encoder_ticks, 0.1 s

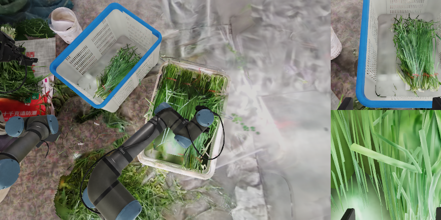R joints -97 -114 -81 -78 90 -23, 622 -511 390, 0 0 -100, 27 -96 0, 88. L joints -46 -53 -109 -86 72 40, 371 356 628, 49 2 -87, 0 -100 -2, 87. Camera 398 -472 1537, 17 14 -98, 61 -79 0
944,756,1131,1163,3073,1789,88,1525,1445,809,1071,2873,2507,87

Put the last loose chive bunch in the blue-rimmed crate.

886,777,1098,1176,3075,1728,88,1525,1445,809,1071,2873,2507,87
